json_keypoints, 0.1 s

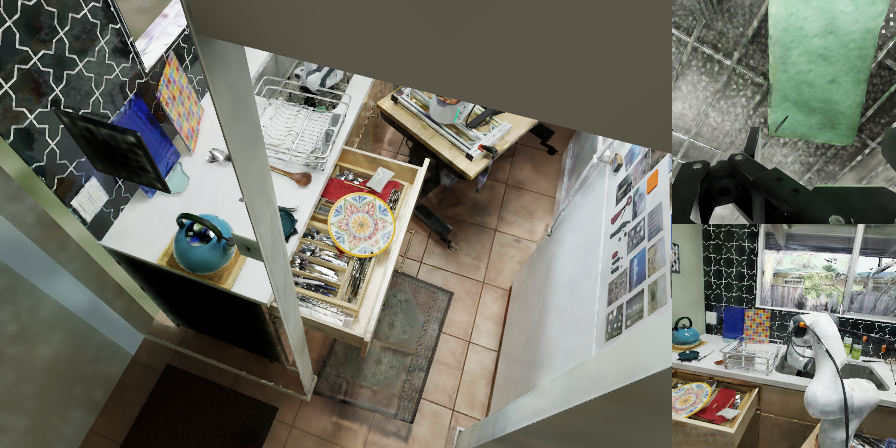R 433 -473 48, 20 -5 -98, 48 87 5, 88. Camera 1392 833 1693, -34 -39 -86, -75 66 -1
{"arm": {"points": [409.0, -467.5, 166.0, 406.5, -520.4, 45.6, 458.6, -426.0, 51.4]}}

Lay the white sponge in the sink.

{"arm": {"points": [408.9, -468.0, 165.2, 407.7, -521.5, 45.0, 459.7, -427.1, 50.9]}}
